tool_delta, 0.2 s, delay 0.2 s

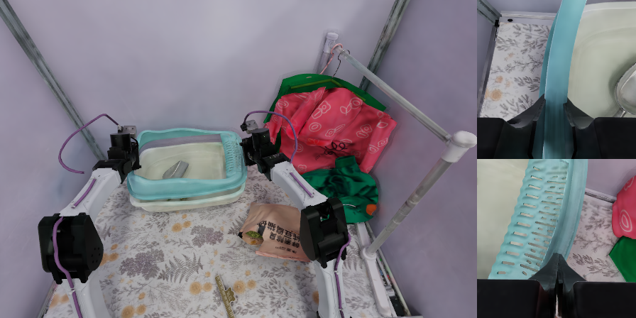R 25 681 641, -37 48 79, 91 3 41, 0. L -426 685 615, -29 54 79, 96 20 21, 15. Camera 873, 0 74 67, 100 1 0

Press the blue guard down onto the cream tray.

R510496502499503497500 L503501499500502500485
